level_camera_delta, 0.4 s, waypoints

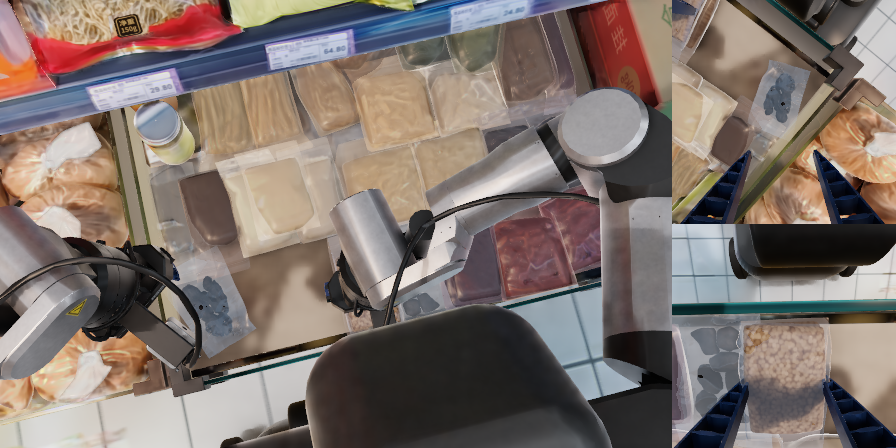R 48 1057 88, 2 100 -9, -97 0 -24, 64. L -230 930 72, 19 98 0, -63 12 -77, 61. Camera 1099, 0 98 17, 100 0 0

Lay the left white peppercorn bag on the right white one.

R500500500501501500469 L517505495496534515499
